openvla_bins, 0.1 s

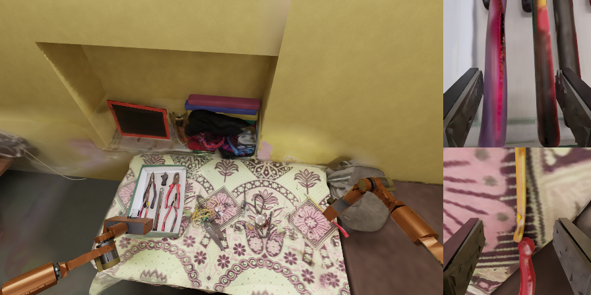R 506 308 967, 0 62 78, 86 -40 32, 36. L -352 314 919, 3 15 99, 100 6 -3, 37. Base. Camera 995, 0 -62 -78

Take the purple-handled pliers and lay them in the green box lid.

128 128 128 128 128 128 105 128 128 128 128 128 128 0 128 128 128
